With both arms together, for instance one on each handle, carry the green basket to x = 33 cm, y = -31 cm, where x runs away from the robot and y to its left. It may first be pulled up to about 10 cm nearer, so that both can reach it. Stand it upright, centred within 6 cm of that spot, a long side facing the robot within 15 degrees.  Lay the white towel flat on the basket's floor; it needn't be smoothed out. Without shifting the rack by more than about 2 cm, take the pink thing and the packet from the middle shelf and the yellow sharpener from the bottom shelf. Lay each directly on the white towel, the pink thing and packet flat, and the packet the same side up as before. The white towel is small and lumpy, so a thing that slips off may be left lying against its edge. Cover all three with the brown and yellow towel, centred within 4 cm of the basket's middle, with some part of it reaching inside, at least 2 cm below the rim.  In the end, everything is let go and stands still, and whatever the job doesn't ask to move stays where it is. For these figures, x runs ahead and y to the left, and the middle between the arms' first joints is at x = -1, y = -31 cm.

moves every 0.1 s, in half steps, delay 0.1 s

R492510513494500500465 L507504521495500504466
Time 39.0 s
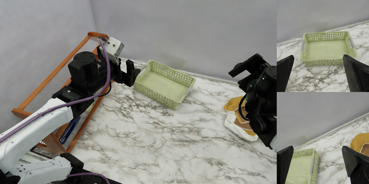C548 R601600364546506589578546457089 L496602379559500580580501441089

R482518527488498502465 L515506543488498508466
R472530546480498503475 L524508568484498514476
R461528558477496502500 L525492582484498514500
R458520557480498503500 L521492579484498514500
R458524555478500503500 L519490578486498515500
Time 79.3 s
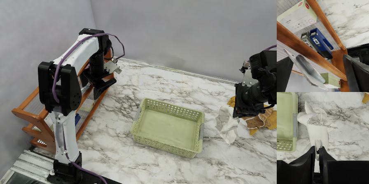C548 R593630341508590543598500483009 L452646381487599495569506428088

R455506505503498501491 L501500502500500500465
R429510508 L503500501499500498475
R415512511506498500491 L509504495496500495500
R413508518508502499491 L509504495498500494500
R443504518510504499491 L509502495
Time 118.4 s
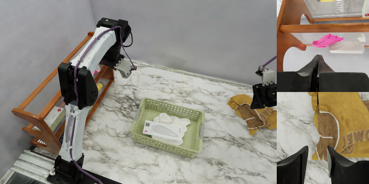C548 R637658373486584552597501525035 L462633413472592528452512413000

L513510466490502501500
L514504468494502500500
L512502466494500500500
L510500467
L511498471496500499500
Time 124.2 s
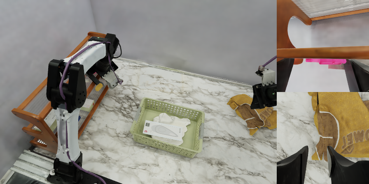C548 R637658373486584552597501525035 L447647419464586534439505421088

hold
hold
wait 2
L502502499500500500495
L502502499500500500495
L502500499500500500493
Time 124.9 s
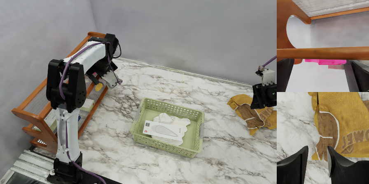C548 R637658373486584552597501525035 L447647420462586535439505421084

L502500499501500497493
L504500499501500497493
L504500501501500497493
L504500501501500497493
L505500502501500497493
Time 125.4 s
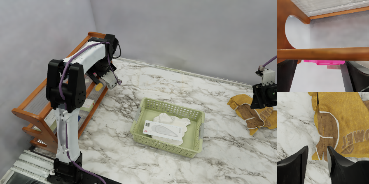C548 R637658373486584552597501525035 L446647419462586535439505421074

L504500501499500498493
L504500501499500498493
L503500501500500500493
L503498501500500500493
L503498501500500500493
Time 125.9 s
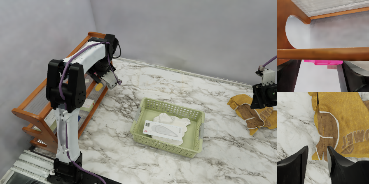C548 R637658373486584552597501525035 L447647419463586535439505421061

L503498501500500500493
L503498501500500500493
L501498502500500500493
L501498502500500500493
L500498500500500500493
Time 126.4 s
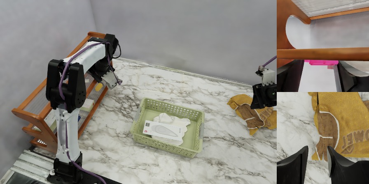C548 R637658373486584552597501525035 L447647419463586535439505421049

L500500500500500500493
L500500500500500500493
L500500500500500500493
L500500500500500500493
L500500500500500500493
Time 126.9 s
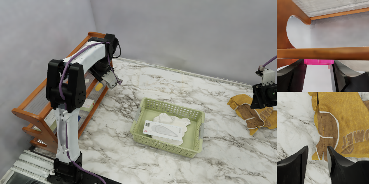C548 R637658373486584552597501525035 L447647420463586535439506421038

L498500501500500500493
L500500500500500500493
L500500500500500500495
L500500500500500500495
L500500500500500500506
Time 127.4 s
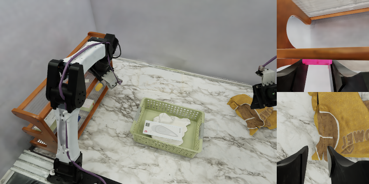C548 R637658373486584552597501525035 L447647420463586535439506421035

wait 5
L500488500
L500476500
L500474500
L501480497
L511492488
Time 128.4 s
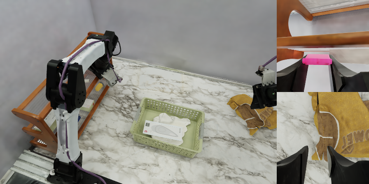C548 R637658373486584552597501525035 L447644420464586536439507421035

L519494483
L541490471497498499500
L564484459497496497500
L581482448495494493500
L584482443494490489500
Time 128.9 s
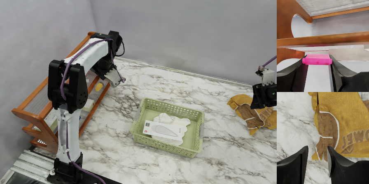C548 R637658373486584552597501525035 L455642416465587534439506421035

L578488439491486486500
L549498451490486491500
L550514449488486489500
L555530445486486490500
L570534439483486489500
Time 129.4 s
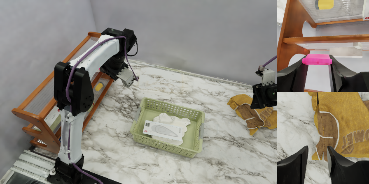C548 R637658373486584552597501525035 L466638408470590531443510418035

L560528454488490489500
L562526453488490489500
L559528450487488488500
L571528443487488488500
L559526452488490489500
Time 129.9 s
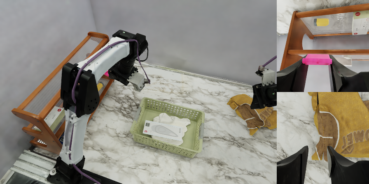C548 R637658373486584552597501525035 L480640399476594525449510415035

L563528450488490489500
L562528448488488489500
L571530443487486488500
L559528452488490489500
L562528448486490490500
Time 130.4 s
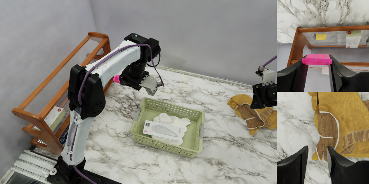C548 R637658373486584552597501525035 L491642392483596522453511412035

L562528448486488490500
L573528443485486488500
L561528449486490490500
L562528447486490490500
L562526447486488490500
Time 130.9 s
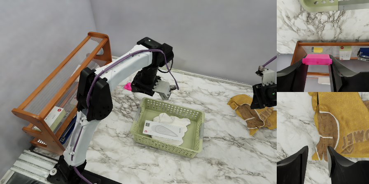C548 R637658373486584552597501525035 L505645383490598516458510410035

L573528443487486488500
L561528449488490489500
L561528445486490490500
L564526448485488488500
L576528444487488486500
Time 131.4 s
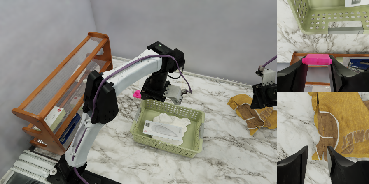C548 R637658373486584552597501525035 L515647376496599511463509407035

L563528450486490490500
L564530446486492490500
L562526453488490489500
L560526454488490489500
L558524454488492491500
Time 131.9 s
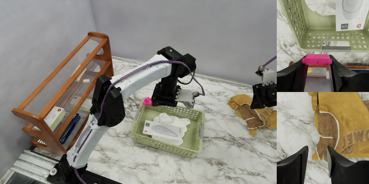C548 R637658373486584552597501525035 L527649367503600507469507405035

L548522462488492491500
L540520469491494493500
L531520474492494494500
L530518477492496494500
L533520478494496494500
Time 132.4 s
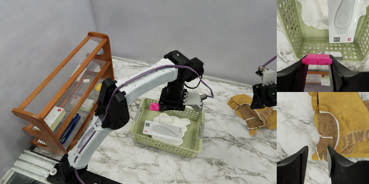C548 R637658373486584552597501525035 L533650363507600504473506404035

L533520480494498496500
L531520481494498496500
L531520481494498496500
L523520481492498496500
L521516486495500498500
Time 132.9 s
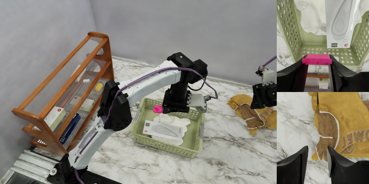C548 R637658373486584552597501525035 L536651360509600503474505403035

L518516490
L516516492
L514516491
L514516491
L512516492
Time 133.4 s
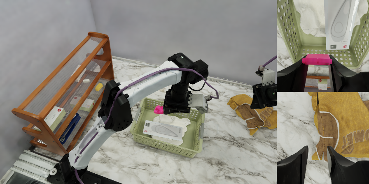C548 R637658373486584552597501525035 L537651360509600503475505403035

L509510495
L506502498
hold
hold
hold
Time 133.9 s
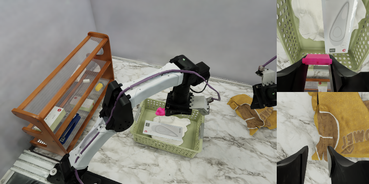C548 R637658373486584552597501525035 L538653359510599501474504404035

L505518509
L512538515499498498500
L523562524
L526578531
L523564528
L515562524498498501500
L509550520498498501500
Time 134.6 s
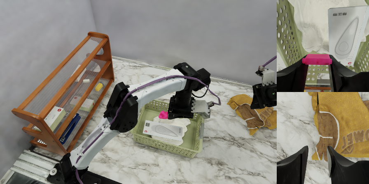C548 R637658373486584552597501525035 L543664361510600500474503404035

L507536519
L499540515499498503500
L494542513498498507500
L489542512496498508500
L489534510496498508500
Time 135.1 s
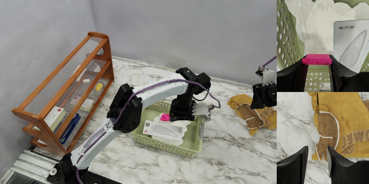C548 R637658373486584552597501525035 L545670362510599500474503404035

L489530512498498507500
L489528510498498507500
L489528512498498507500
L489528512500498506500
L489526512500498506500
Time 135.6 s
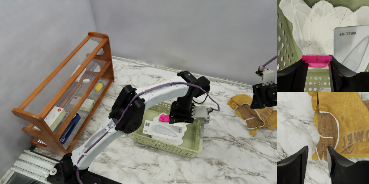C548 R637658373486584552597501525035 L545674362508600499474501404035

L489518512
L487516511
L487514511
L487512511
L487512511
L487512511
L489512510
L489512510
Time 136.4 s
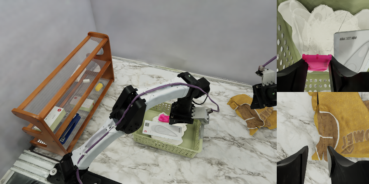C548 R637658373486584552597501525035 L546676363507600498474500404035

L489510510
L490506508
L491502505
L494500502
hold
